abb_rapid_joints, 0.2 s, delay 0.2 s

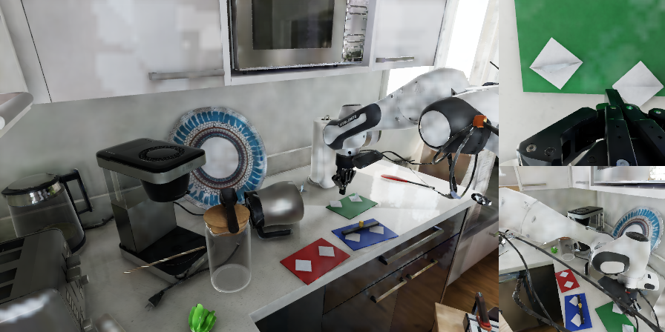R joints -35 31 -12 -91 8 122 -29, 491 -493 49, 1 -1 -100, 36 93 -1, 0. Camera 281 533 576, 49 -78 -38, -85 -52 -3
MoveAbsJ [-35.4,30.6,-11.7,-90.5,8.1,122.2,-28.7], vmax, fine, tool0;
g_MoveTo 0.0;

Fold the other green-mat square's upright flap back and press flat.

MoveAbsJ [-40.4,29.2,-13.0,-91.1,8.5,120.1,-34.0], vmax, fine, tool0;
